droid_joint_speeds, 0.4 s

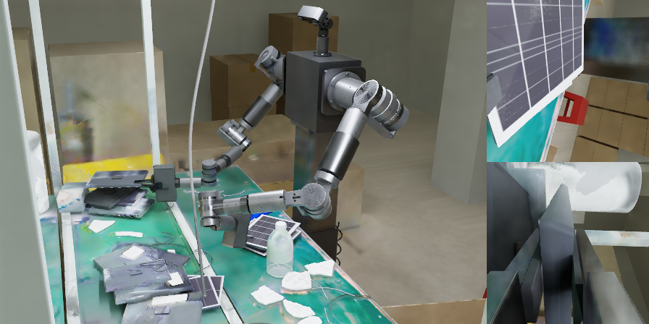R joints 130 -85 -145 -61 -56 62 5, 669 -291 118, 94 -34 -3, 3 0 100, 11. L joints -128 -73 142 -59 -101 101 19, 356 219 119, -69 -59 -42, -32 -27 91, 80. Camera 951 1735 944, -32 -88 -34, -94 35 0

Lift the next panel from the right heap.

[-0.01, 0.01, 0.00, -0.02, -0.01, -0.02, -0.02, 1.00, 0.00, 0.00, 0.00, 0.00, 0.00, 0.00, 0.00, 0.00]
